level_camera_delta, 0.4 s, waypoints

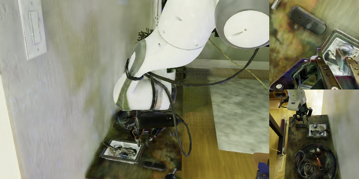R 32 528 816, -9 99 14, -97 -5 -24, 29. Camera 622, 0 36 93, 100 0 0

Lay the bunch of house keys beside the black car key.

R396509559514438504501
